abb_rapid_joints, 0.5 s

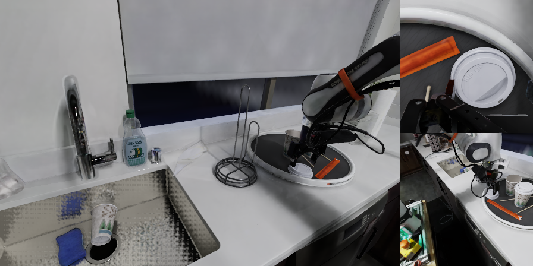R joints 3 19 -9 -122 5 142 -3, 569 -68 54, 0 0 -100, 13 99 0, 84. Camera 135 556 462, 84 -36 -41, -37 -93 4
MoveAbsJ [2.7,18.9,-9.5,-122.4,4.8,142.0,-3.2], vmax, fine, tool0;
g_MoveTo 84.4;

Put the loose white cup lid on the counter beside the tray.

MoveAbsJ [2.3,19.2,-9.2,-122.2,5.0,142.2,-3.7], vmax, fine, tool0;
